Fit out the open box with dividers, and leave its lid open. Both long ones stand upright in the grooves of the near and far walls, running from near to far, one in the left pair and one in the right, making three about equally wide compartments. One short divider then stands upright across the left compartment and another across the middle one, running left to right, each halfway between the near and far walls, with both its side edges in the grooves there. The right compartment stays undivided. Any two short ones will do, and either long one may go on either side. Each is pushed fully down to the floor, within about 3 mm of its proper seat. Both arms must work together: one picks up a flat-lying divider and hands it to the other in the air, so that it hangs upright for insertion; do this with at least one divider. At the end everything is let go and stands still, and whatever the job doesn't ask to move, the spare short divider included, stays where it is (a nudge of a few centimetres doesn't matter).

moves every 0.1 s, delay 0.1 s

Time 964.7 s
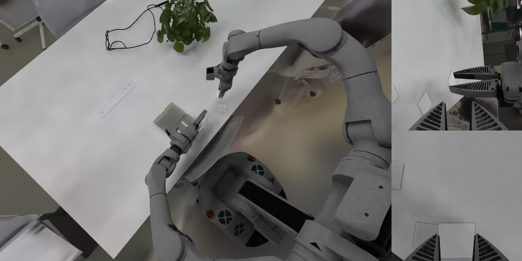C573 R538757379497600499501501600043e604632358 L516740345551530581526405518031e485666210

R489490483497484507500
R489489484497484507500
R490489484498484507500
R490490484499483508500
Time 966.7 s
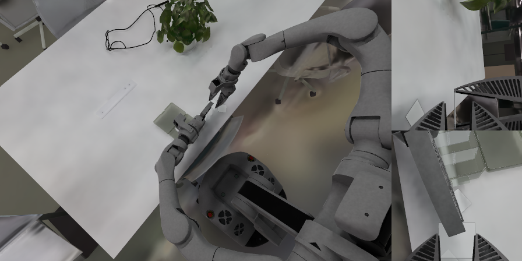C573 R528747360474595483441498581043e622629360 L524744358552529581526405518031e490670223

L503505505
L503505504
L502504504
L501503502
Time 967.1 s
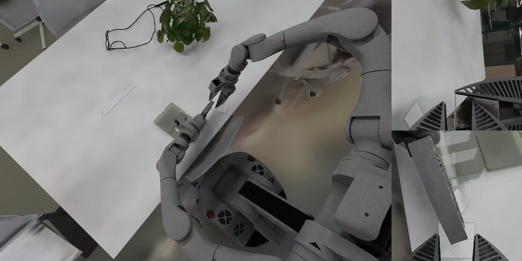C573 R527747360474595483441498581043e622629360 L525745360551529581526405518031e490670224

hold
hold
hold
L500501500499500500495
L500501500499500500495
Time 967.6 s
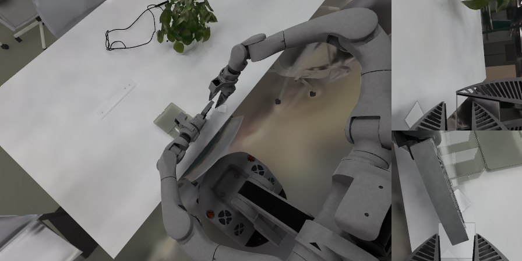C573 R527747360474595483441498581043e622629360 L525745360551529581526405518029e491671225

L500501500500500500494
L500500500500500499494
L499500500500500499494
L501500499500500500494
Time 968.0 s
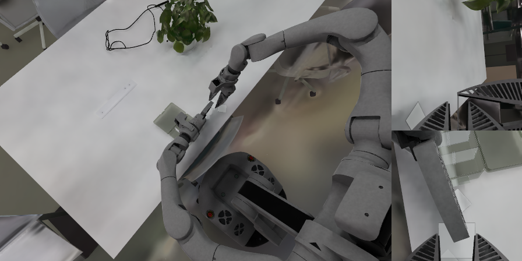C573 R527747360474595483441498581043e622629360 L525746360551530581526405519020e491671225

L501499500500500500494
L498500500500500500494
L498500501
hold
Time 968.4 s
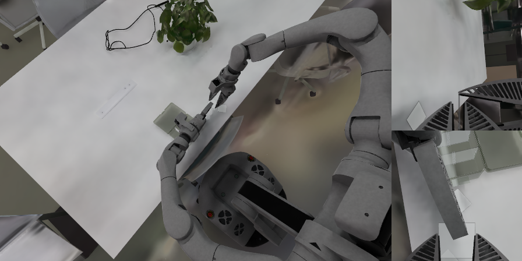C573 R527747360474595483441498581043e622629360 L525746360551530581526405519011e491671225

hold
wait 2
L500499500500500500495
L500500500500500500495
L500500500500500500495
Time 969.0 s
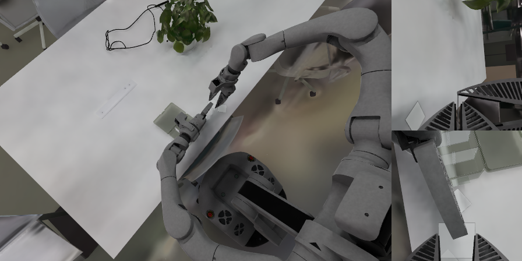C573 R527747360474595483441498581043e622629360 L525746360551530581525405519004e491671225

hold
hold
hold
hold
R500500500501500500519 L499500500500500500507
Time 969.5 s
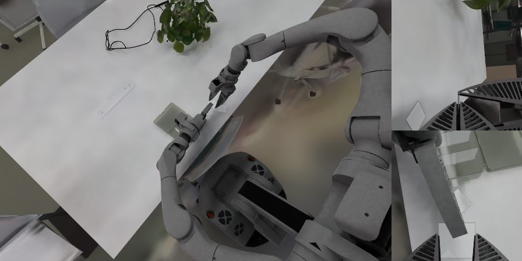C573 R527747360474595483441499581043e622629360 L525746360551530580526405519001e491671225

R500500500501500500519
R501500500500500500512
hold
hold
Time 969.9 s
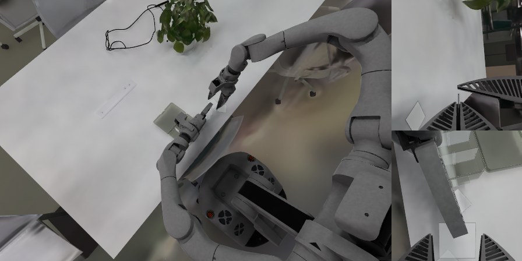C573 R527747360474595483441498581060e622629360 L525746360551529581525405518001e491671225

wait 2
R503492501
R504486503
R504485504
R504488503
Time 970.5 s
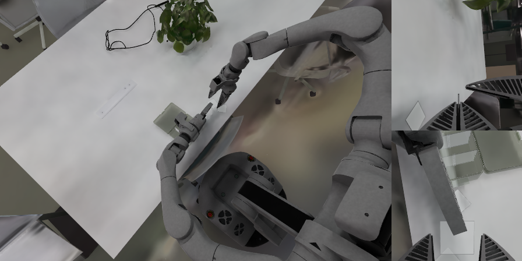C573 R528743360474595483441498581060e624627360 L525746360551530581525405519001e491671225

R504490502
R504492502
R504494502
R503495501
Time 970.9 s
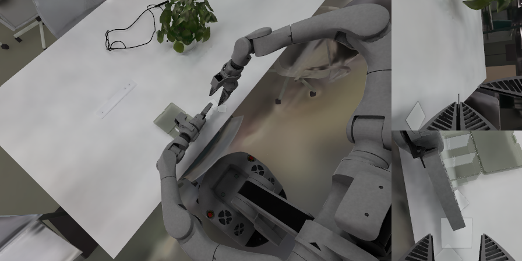C573 R529739361474595483441498581060e626626359 L525746360551530581525405519001e491671225

R503496501
R503496501
R503496501
R503498501
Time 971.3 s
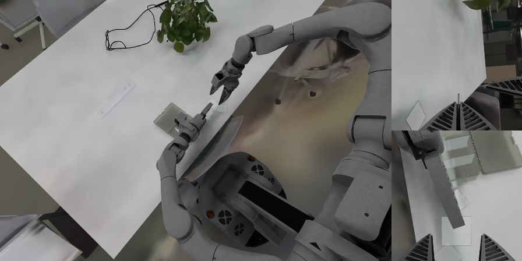C573 R529737362474595483441498581060e626625359 L525746360551530581525405519001e491671225

R503500500
R502501500
hold
R502501500
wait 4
R504501502500504497500 L494500494499502508500
R508501503500509495500 L488500488499505515500
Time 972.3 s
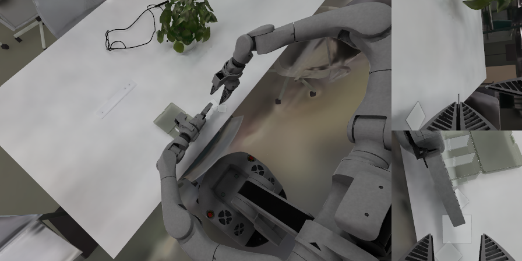C573 R531737362475595484442499581060e626624359 L525746360552531580527406519001e490670225

R507508502500513494500 L480497487500505519500
R505515501500515494500 L479497488500505519500
R507522500500516492500 L479497488499506519500
R509524500501516492500 L479497488499507518500
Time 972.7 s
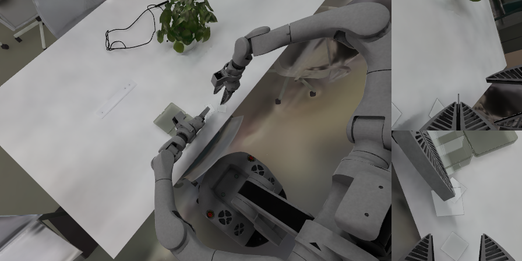C573 R534741363480597488458503591060e623625359 L520747354549545575551416517001e486663220

R509524500501516492500 L481496487499508518500
R509524500501516493500 L482497486498508518500
R509524500501516493500e485520501 L482496486498509517500
R510524499501516493500e485522500 L483497486498510517500e496484497
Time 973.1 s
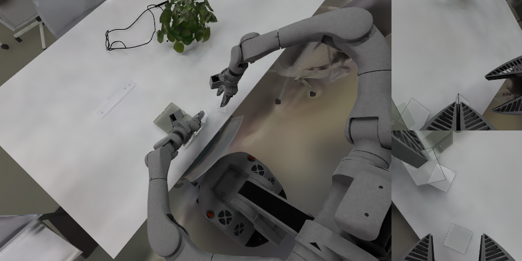C573 R537750364488599494481504598060e616629360 L513747348544559568572432511001e483654218

R513527499502517492500 L484496487498510516500e497484499
R511526499502517493500 L485497486497510515500
R509524499503516494500 L484496487497511515500
R508524500503516494500 L485494488498512515500
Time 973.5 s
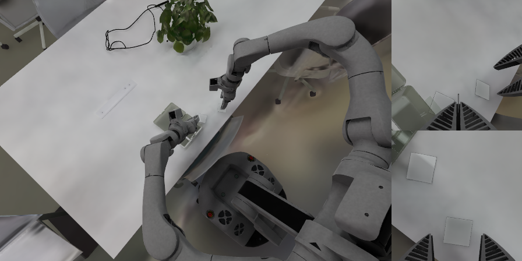C573 R541759365496600499506501600060e611636359 L507748341539571559587451502001e482647218

R504514499501509497500 L487495488497513515500
R499505499 L487495488497513514500
R497500498 L487494489497513513500
R497500498 L486495488496514513500
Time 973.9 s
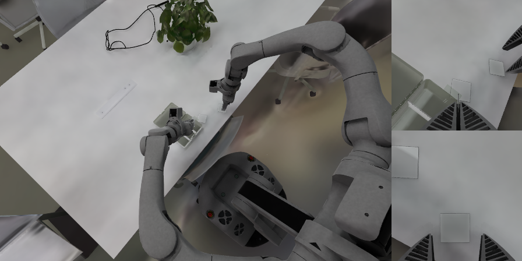C573 R543764365501600502516498599060e608639359 L500748335532581548595470487001e482639221

R497500498 L487495488496514513500
R497500498 L486494489496514513500e504485509
R497500498e496495499 L487495489496515512500e505486510
R498500498e496495499 L489496488495515510500
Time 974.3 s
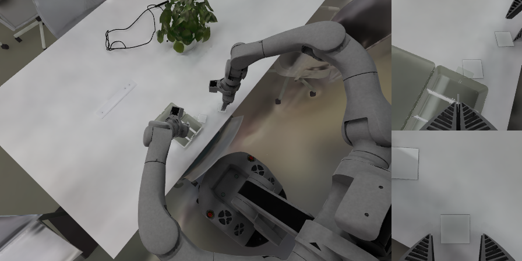C573 R543764365501600501517499599060e608639359 L493747329525590536594486470001e484631225

R498498500 L488495489495515510500
L486493492496516510500
L487494492495516510500
L489494494496514508500
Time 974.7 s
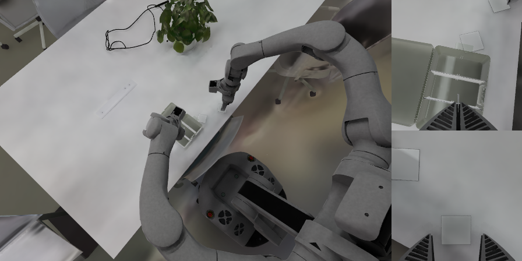C573 R542764365500600501517499599060e608638359 L487748321518596523587496451001e486625230

L494495498498510505500
L497501501499506503500
L499506501499504502500
L500507500499503501500
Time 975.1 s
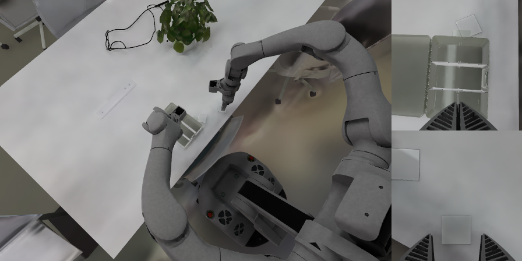C573 R543764365500600501517499599060e608638359 L484748319513598517581500441001e489622234

L501507500
L502507500500502500500
L502507499500503500500
L502507500
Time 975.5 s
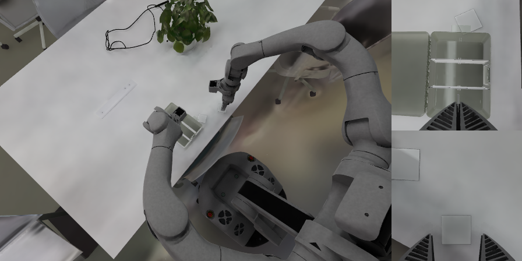C573 R543764365500600501517499599060e608638359 L483750319512598516579500439001e489623235

L501507500500502500500
Re496496499 L502505500
Re496496499 L503503500
R497498501 L503502501
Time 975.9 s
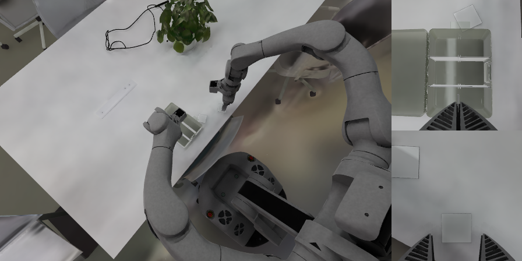C573 R543764365500600501517499599060e607637359 L483751318511598515578501438001e490624236

L503502501
L503502501
L503502500
L502501500
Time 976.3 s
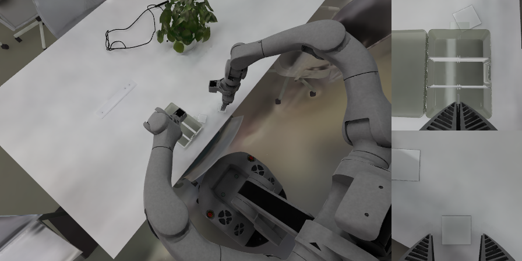C573 R542764365500600501517499599060e607637359 L483752318512598515578500437001e490624236

hold
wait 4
L501501502
L502502504
L503502506
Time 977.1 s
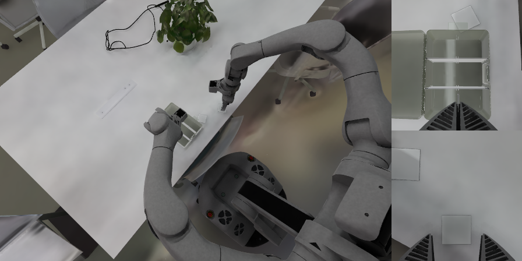C573 R543764365500600501517499599060e607637359 L484752318512598515578500437001e490625236

L503502506
L502501505
L501499503
L500498503
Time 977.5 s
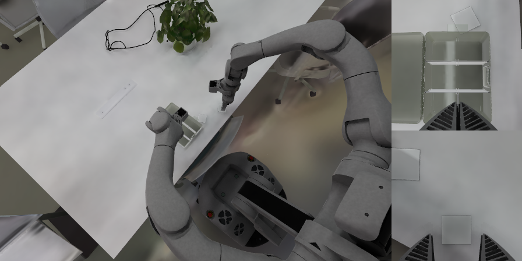C573 R543764365500600501517499599060e607637359 L484753320512598515578500437001e490625237

L500498503
L500498502
L500498502
hold
L500500501
hold
L500502500
L500502500
L500502500
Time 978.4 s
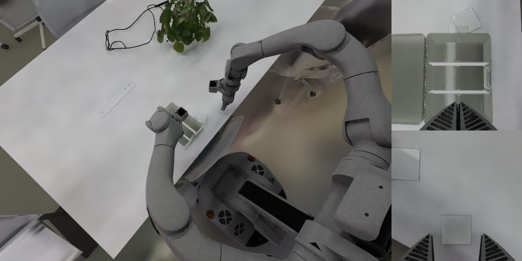C573 R543764365500600501517499599060e607637359 L484753320512598515578500437001e490625238

L500502500
L501503500
L501503500
L500503500
L500502500
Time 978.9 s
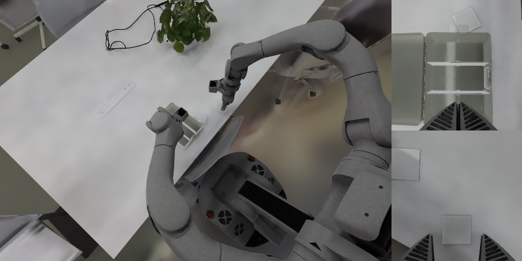C573 R543764365500600501517499599060e607637359 L485754320512598515578500437001e490626238

L501502501
L501502501
L501502501
L501502501
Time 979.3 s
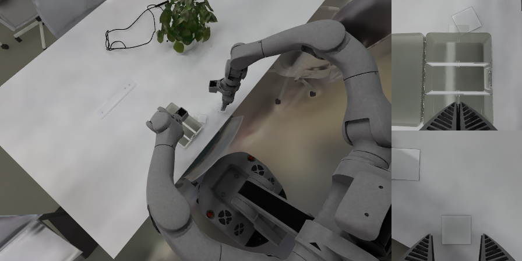C573 R543764365500600501517499599060e607637359 L485754320512598515578500437001e491626238

hold
hold
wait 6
L499502499503501497500
L498505498507501494500
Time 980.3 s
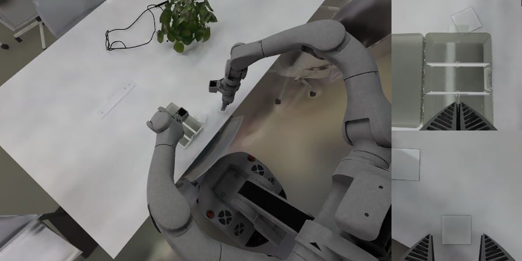C573 R543764365500600501517499599060e607637359 L485755321513598516577500437001e490627237

L497508495508500494500
L498509494506499494500
L499508496504499496500
L499507497502500498500
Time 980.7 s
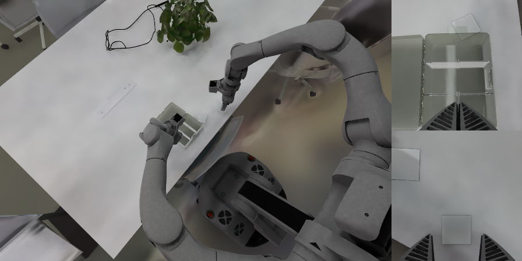C573 R543764365500600501517499599060e607637359 L484758320520595525577501436001e486630230

L500506498
L500505498
L500507497
L500508498
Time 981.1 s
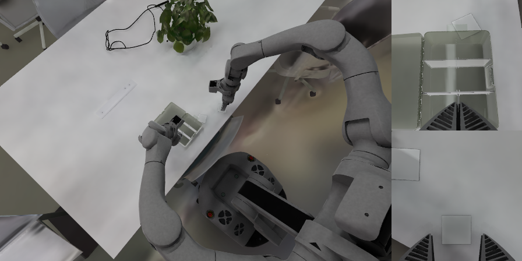C573 R543764365500600501517499599060e607637359 L484759320521594526577501436001e485632229

L499510498
L499511498
L500510498
L500509498
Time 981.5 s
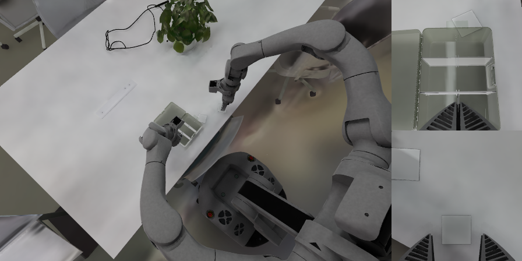C573 R543764365500600501517499599060e607637359 L484762320521594527577501436001e485634230

L500508498
L500509497
L499507497
L499506497
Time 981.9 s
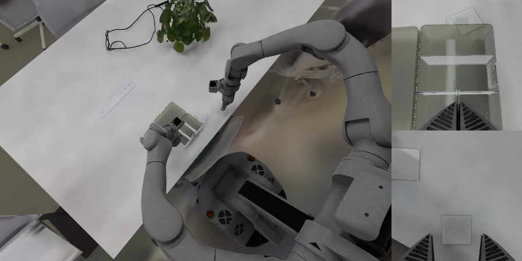C573 R543764365500600501517499599060e607637359 L484765320521594527577501436001e486636230

L499505497
L499506497
L499506498
L500504498
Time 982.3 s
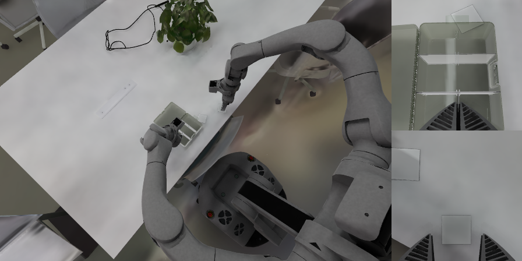C573 R543764365500600501517499599060e607637359 L484766320521594527577501436001e486636231

L500502497
L500502497
L500502497
L499502497
L499502497
L499501498
L500501498
L500502497
L499502497
L499501498
L500501498
L500501498
L499501498499500500514
L499501498499500500513
L500500499500500500508
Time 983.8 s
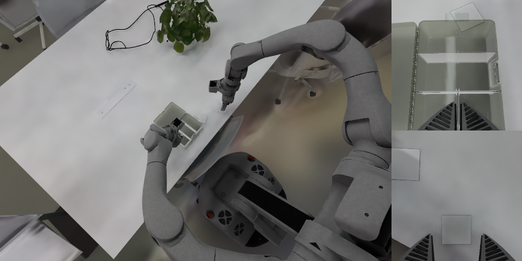C573 R543764365500600501517499599060e607637359 L484767320521594526577501436008e486637231

hold
hold
hold
hold
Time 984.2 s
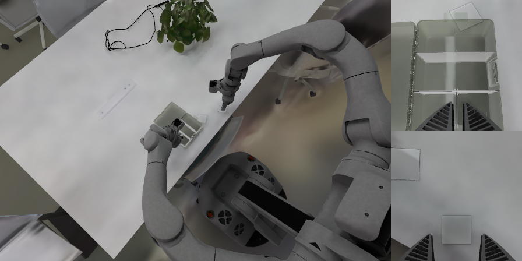C573 R543764365500600501517499599060e607637359 L484767320521594526577500436012e486636231

hold
L500485501500499499500
L501470501
L501465502501499499500
L505474504502493496518
L509482506503488492518
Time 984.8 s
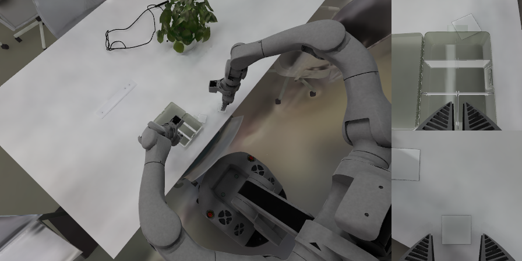C573 R543764365500600501517499599060e607637359 L485758320522594528579500438016e485632228

L510490507503486490510
L512496506503485489500
L513499506503484489500e493517481
L513499506503485488500e493519481
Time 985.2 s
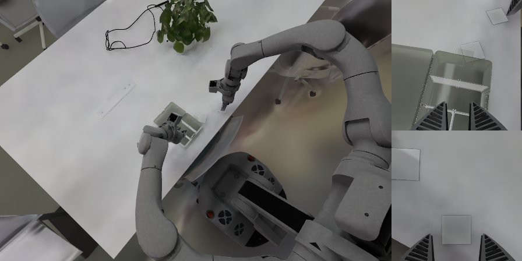C573 R543764365500600501517499599060e607637359 L489752325528588538589492455028e482633222

L515502503502485487500
L514501504502485486500
L514499505502486486500
L513499505501487486500
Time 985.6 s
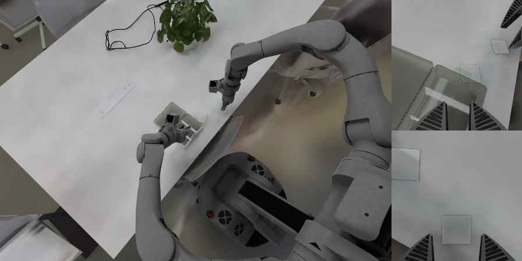C573 R543764365500600501517499599060e607637359 L494750329534580549594477473028e481640216

L513499505501487486500
L512499506501487486500
L513500506501487485500
L513499506501488484500
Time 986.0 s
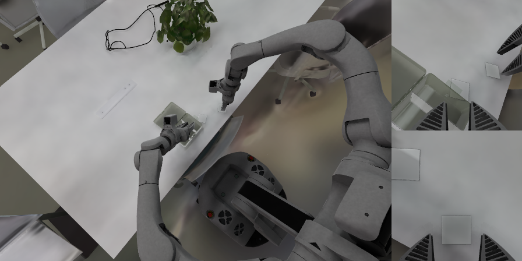C573 R543764365500600501517499599060e607637359 L500748333539572558590459489028e480645212

L511499507501488484500
L511497509501488484500
L512497509501489484500
L511498509501489484500e504522493
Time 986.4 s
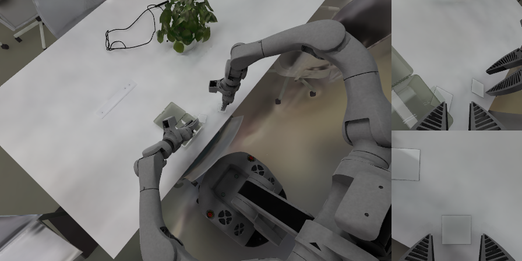C573 R543764365500600501517499599060e607637359 L505746337545561565579439503028e481652209

L510498509501490483500e504523494
L513501505500491482500
L516499506500492482500
L515497509500492482500
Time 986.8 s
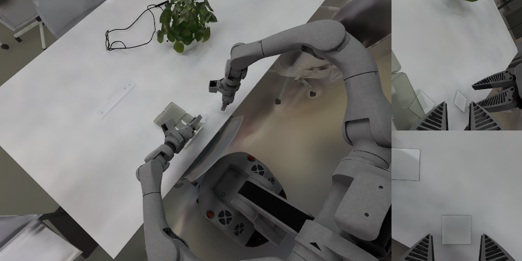C573 R543764365500600501517499599060e607637359 L509743340548549573562422511028e482659208

R500507500500500499495 L512498508500493484500
R500513500500500499495 L509499507500495488500
R500515498500500500492 L507498506500496491500
R501512499 L506496505500497492500
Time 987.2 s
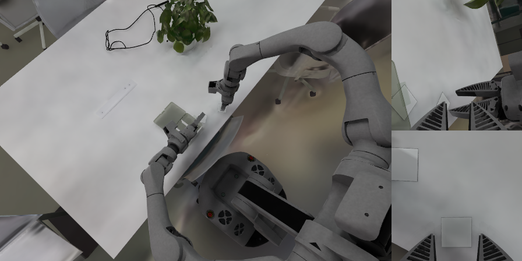C573 R542766365501600501517499599054e606638358 L513742343550540577545412516028e484664208

R502508501 L504499503500498495500
R502507502 L504498503500498494500
R502508502 L505497504500498493500
R502508501 L506497504500498493500
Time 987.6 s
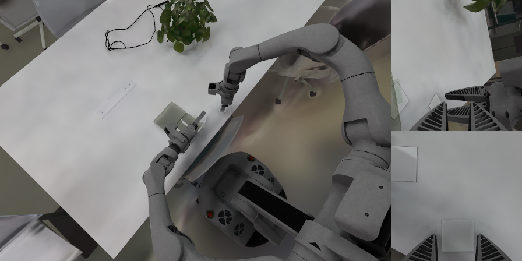C573 R542769364500600501517499598050e606640358 L514742344551536578537409518028e484666209

R502507501 L507496504500498493500
R501507501 L506497503500498493500
R501507501 L505498503500498493500
R502505501 L504498502501499496500
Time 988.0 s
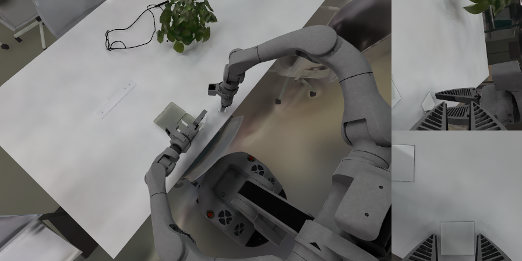C573 R542772364500600501517499598050e605641358 L515741346551532580528406519028e485668210

R502503501 L503497501
R502502501 L501497501
R502502501 L501498501
R502502501 L501498501
L501498501
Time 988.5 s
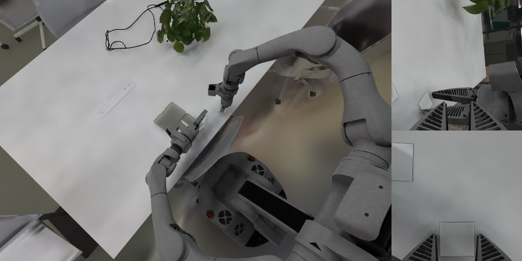C573 R542772365500600501517499599050e605641358 L516741346552530580526405519028e486669210

L500498501
hold
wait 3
R500502500
R500504500
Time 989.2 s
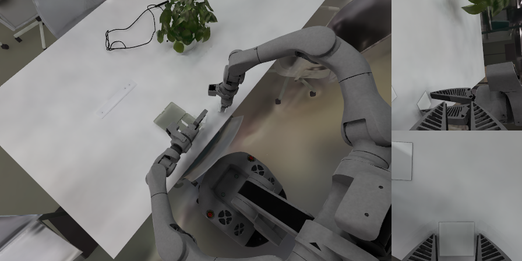C573 R542773365500600501517499599050e605642358 L516740346552530580526405518028e486669210

R500504500
R499503500
R499502501
R499502501
